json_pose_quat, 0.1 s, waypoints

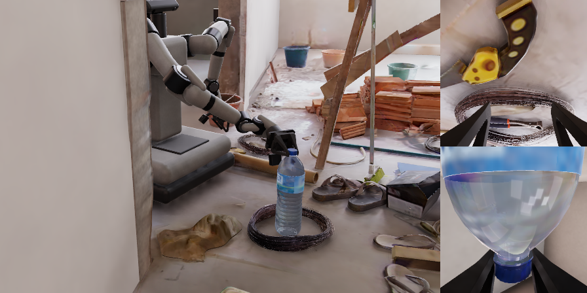R 625 -102 303, 80 -54 -24, 56 83 -1, 32. L -11 469 121, 20 20 -96, -83 55 -6, 59. Camera 1239 -1474 866, -52 79 -34, 84 55 0
{"right": {"position": [0.625, -0.102, 0.303], "rotation": [0.588, 0.229, 0.754, -0.182], "gripper": 0.032}, "left": {"position": [-0.011, 0.469, 0.121], "rotation": [0.135, -0.474, 0.869, 0.041], "gripper": 0.059}}

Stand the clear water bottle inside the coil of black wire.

{"right": {"position": [0.623, -0.101, 0.302], "rotation": [0.592, 0.230, 0.751, -0.181], "gripper": 0.065}, "left": {"rotation": [0.134, -0.474, 0.869, 0.039], "gripper": 0.060}}
